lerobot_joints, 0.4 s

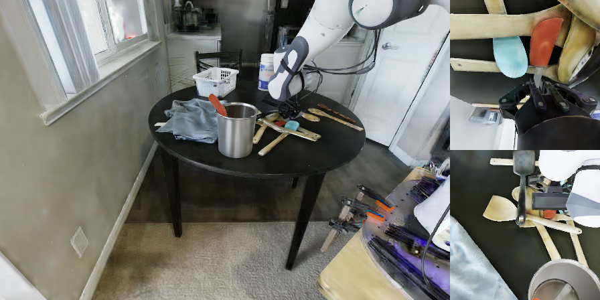R joints 28 49 -40 -109 13 151 75, 625 -173 15, 2 -38 -93, 100 8 -1, 19. Camera 68 655 456, 65 -52 -55, -61 -79 2
{"j1.pos": 28.5, "j2.pos": 48.6, "j3.pos": -39.7, "j4.pos": -108.7, "j5.pos": 13.5, "j6.pos": 150.9, "j7.pos": 75.4, "grip.pos": 22}

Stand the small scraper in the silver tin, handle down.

{"j1.pos": 30.5, "j2.pos": 45.6, "j3.pos": -42.0, "j4.pos": -109.9, "j5.pos": 12.7, "j6.pos": 148.8, "j7.pos": 75.0, "grip.pos": 0}
